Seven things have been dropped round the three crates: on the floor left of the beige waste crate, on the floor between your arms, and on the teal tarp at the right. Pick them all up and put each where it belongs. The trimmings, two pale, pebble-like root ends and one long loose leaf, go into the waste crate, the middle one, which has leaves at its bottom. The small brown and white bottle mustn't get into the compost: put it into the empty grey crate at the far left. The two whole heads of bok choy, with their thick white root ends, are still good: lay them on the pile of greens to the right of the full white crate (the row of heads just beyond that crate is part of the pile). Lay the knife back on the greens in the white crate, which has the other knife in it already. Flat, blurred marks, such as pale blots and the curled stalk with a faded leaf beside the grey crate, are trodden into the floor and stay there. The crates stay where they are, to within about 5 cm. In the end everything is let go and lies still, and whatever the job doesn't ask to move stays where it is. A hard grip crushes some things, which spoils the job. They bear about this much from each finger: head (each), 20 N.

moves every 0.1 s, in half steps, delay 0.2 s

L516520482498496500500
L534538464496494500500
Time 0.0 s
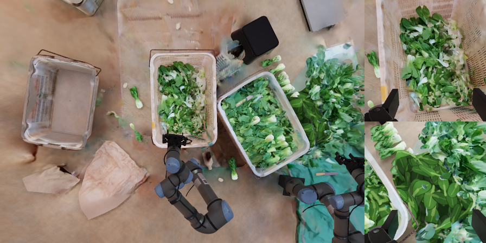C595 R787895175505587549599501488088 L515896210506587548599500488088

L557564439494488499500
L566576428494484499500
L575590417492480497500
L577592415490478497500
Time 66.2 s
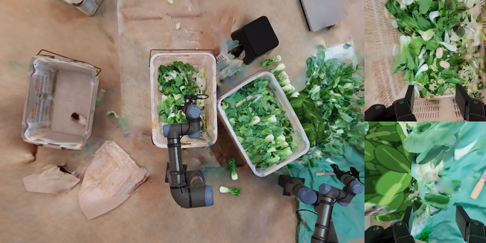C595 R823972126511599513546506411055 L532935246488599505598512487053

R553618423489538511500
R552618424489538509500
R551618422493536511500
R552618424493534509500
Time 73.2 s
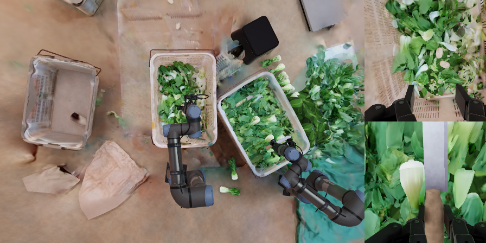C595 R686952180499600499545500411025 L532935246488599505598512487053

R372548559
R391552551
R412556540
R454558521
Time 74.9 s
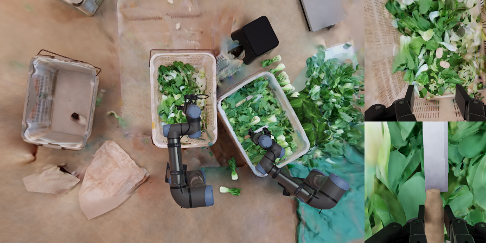C595 R658971194500600499546500411025 L532935246488599505598512487053

R500498502500500500515
hold
hold
hold
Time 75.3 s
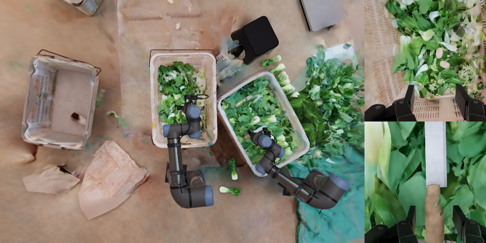C595 R658970194500600499546499411048 L532935246488599505598512487053

hold
R500468500
R500438498500498500500
R488406465500482502500
R476398432498468504500
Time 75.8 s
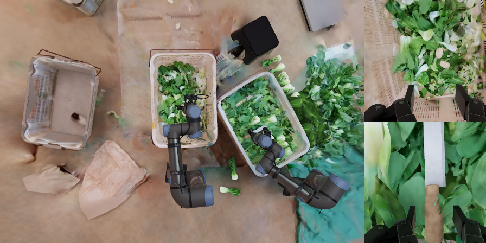C595 R658966194500600499546499411048 L532935246488599505598512487053

R460400396494454503500
R457410388492450501500
R449438373492444499500
R446458367490442497500
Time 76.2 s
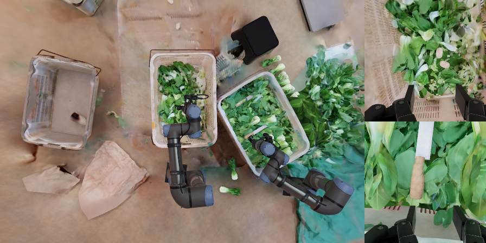C595 R652948178500600496566497425048 L532935246488599505598512487053

R443490360487438495500
R443506360485436496500
R448532361483434496500
R452546365481432494500
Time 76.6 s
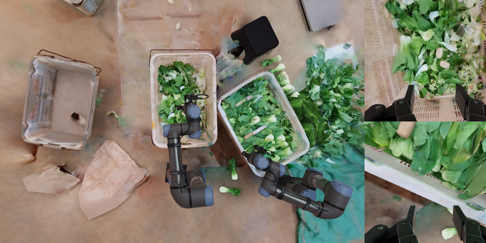C595 R642944154504599490590492456048 L532935246488599505598512487053

R461564372479432494500
R468574377479432496500
R477588386480434498518
R481594389480434498518
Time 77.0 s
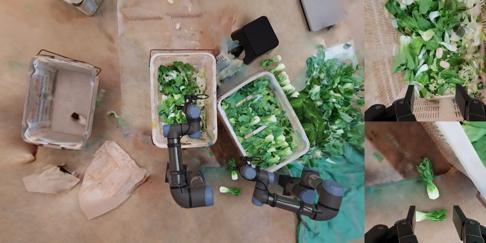C595 R634956128514597481599486505048 L532935246488599505598512487053

R488602395480434498517
R490604394482432500500
R492608396484432502500
R492610396484432504500
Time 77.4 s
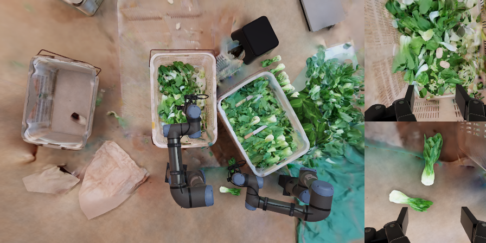C595 R631972111522595477590489542066 L532935246488599505598512487053

R494612396486434504500
R494612396488434503500
R494610396492438503500
R492612398494440501500
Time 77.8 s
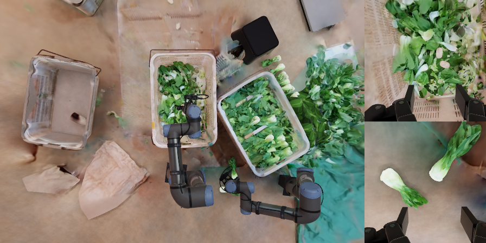C595 R629992092529593480565496576066 L532935246488599505598512487053

R494612400496444500500
R494612400496446498500
R493604406498454498500
R494600412498460496500
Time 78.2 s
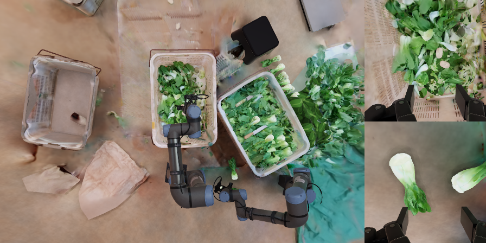C595 R628999073534593489533499594066 L532935246488599505598512487053

R506584445500476498500
R517570474500490498500
R518538498
R508518499
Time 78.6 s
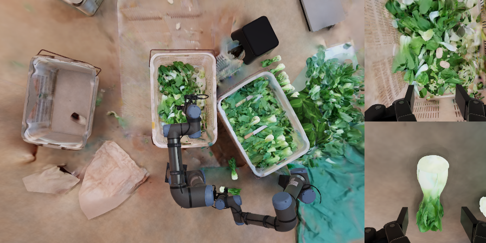C595 R628999062537593494516500599066 L532935246488599505598512487053

hold
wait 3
R508516497
R512532497
R520550496
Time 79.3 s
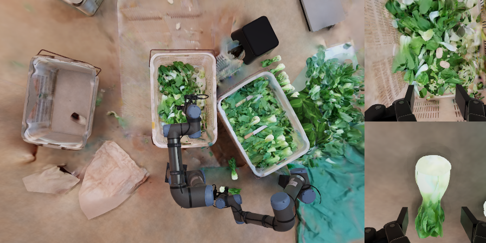C595 R629999062538593494516500599066 L532935246488599505598512487053

R522558495
R524556495
R522548495
R516534498
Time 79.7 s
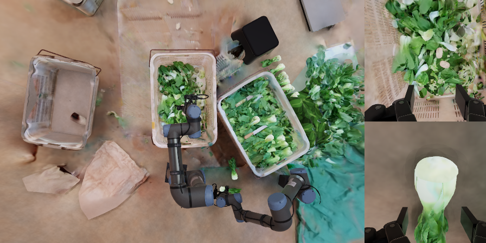C595 R633999061538593494516500599066 L532935246488599505598512487053

R512526499
R506514499
R504506500
hold
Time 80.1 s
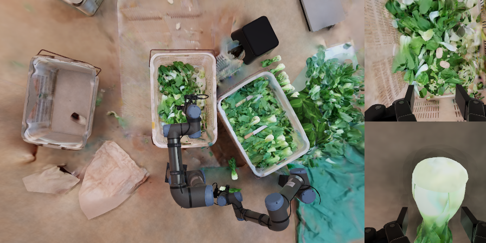C595 R635999061538593494516500599066 L532935246488599505598512487053

hold
R502500500500500500470
R502500500500500500470
R500502500500500500471
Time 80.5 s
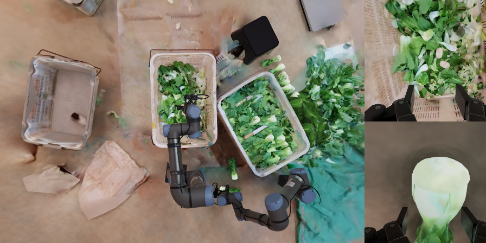C595 R635999061538592494516500599065 L532935246488599505598512487053

R498500500500500500488
R492484501
R486468502
R474440505
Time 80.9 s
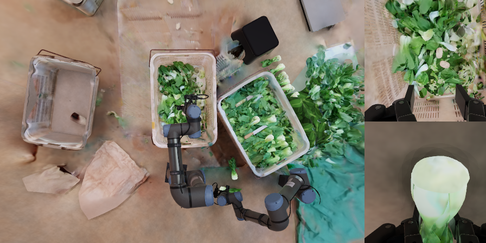C595 R635999061538592494516499599036 L532935246488599505598512487053

R468422506
R465414508
R466420506
R478452505
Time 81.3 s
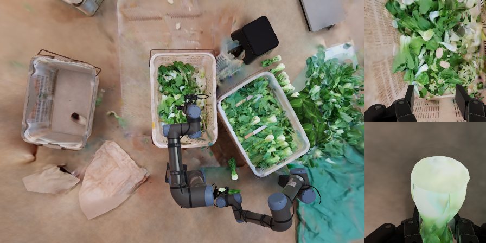C595 R631999061538592494516499599036 L532935246488599505598512487053

R490478501
R498498502
hold
hold
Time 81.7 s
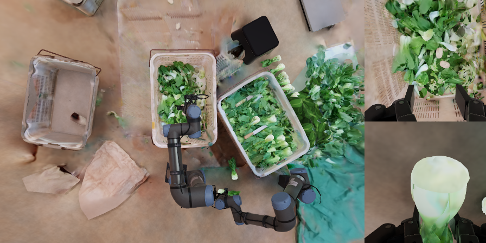C595 R628999062538592494516500599036 L532935246488599505598512487053

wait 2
R517474504
R533448508
R560410515
R571394518
R583380523
R585380524
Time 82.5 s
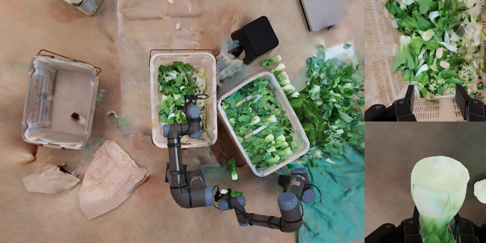C595 R637999064538592494516500599036 L532935246488599505598512487053

R588380526500498500500
R588382528
R588384530
R591384534
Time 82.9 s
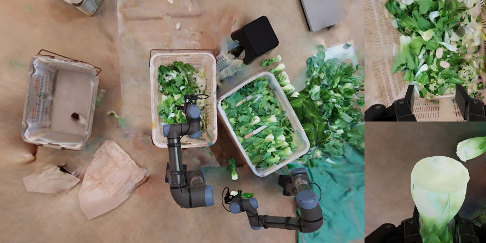C595 R652991069538593495515500599036 L532935246488599505598512487053

R591386538500498500500
R593388541
R594392549
R595396553498498500500
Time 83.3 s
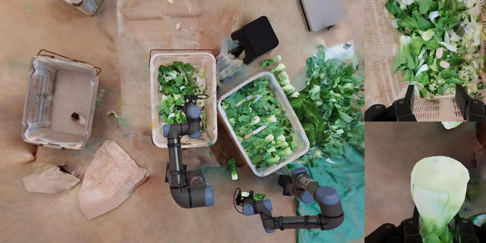C595 R671967077538593495514500599036 L532935246488599505598512487053

R596404563
R599412569
R600424583500498498500
R601434589
